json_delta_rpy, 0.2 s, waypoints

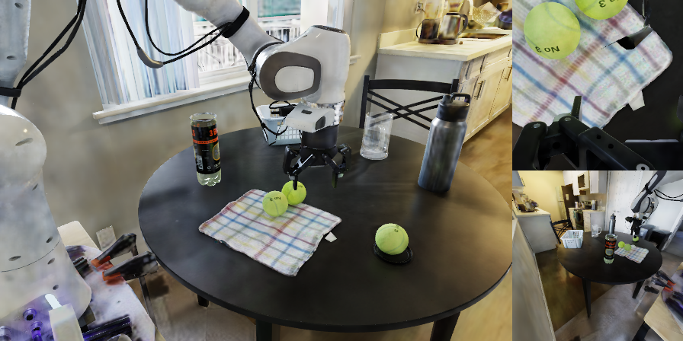R 547 -173 115, -1 3 -100, 79 -61 -2, 89. Camera 13 -577 505, 59 67 -46, 74 -67 -3

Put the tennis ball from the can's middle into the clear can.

{"arm": {"position": {"x": -15.2, "y": 39.5, "z": 1.7}, "rotation": {"roll": -1.7, "pitch": -0.5, "yaw": -6.0}}}
